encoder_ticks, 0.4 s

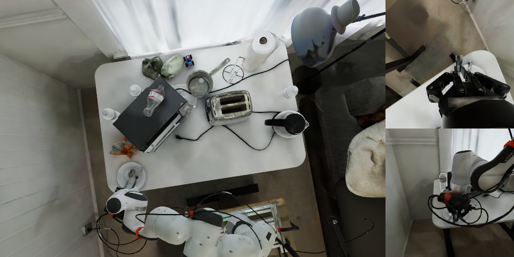R joints 47 39 14 -105 -13 144 106, 313 574 49, -2 3 -100, 61 79 1, 15. Camera 502 172 1474, 7 -2 -100, -20 -98 0
2582,2489,2212,855,1899,3682,3256,15

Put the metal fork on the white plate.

2598,2517,2207,896,1898,3657,3269,0
